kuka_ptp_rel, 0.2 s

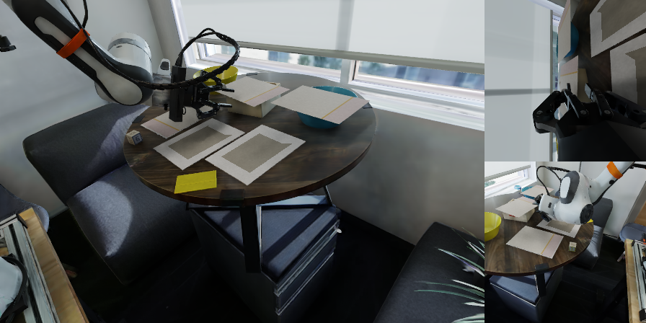R joints 26 21 -20 -125 -130 140 58, 688 -9 74, 84 -43 -32, -36 0 -93, 42. Camera 232 -584 382, 51 62 -60, 71 -69 -11

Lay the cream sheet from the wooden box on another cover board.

PTP_REL {A1 -0.01, A2 0.04, A3 -0.01, A4 0.01, A5 -0.15, A6 -0.10, A7 0.23}
GRIP(41.5)
